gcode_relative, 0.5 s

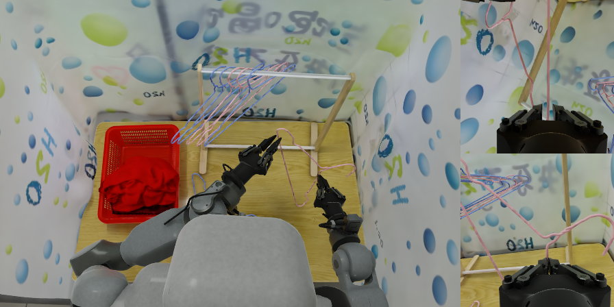R 414 -283 219, 89 18 -42, 12 -98 -17, 4. L 460 -133 379, 77 -63 -10, 55 74 -39, 19. Camera 12 -29 1352, 38 2 -93, 5 -100 0

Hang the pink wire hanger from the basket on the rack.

T1 G91 G1 X-0.3 Y0.1 Z-0.2 A0.0 B0.0 C0.1 S0.0
T2 G91 G1 X-25.9 Y29.6 Z42.9 A-4.8 B-1.0 C-0.5 S19.7
